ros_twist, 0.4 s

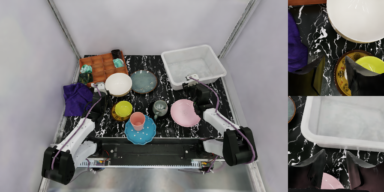R 370 -241 161, 94 18 -30, 25 -94 23, 39. L 291 266 124, 86 6 -50, 12 -99 9, 35. Camera -186 23 975, 51 1 -86, 1 -100 -1

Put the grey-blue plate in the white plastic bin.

right_twist: {linear: {x: 0.021, y: 0.143, z: 0.007}, angular: {x: -0.47, y: 0.04, z: 0.52}}
right_gripper: {position: 0.039}
left_twist: {linear: {x: -0.047, y: -0.062, z: -0.027}, angular: {x: -0.19, y: 0.42, z: -0.10}}
left_gripper: {position: 0.035}
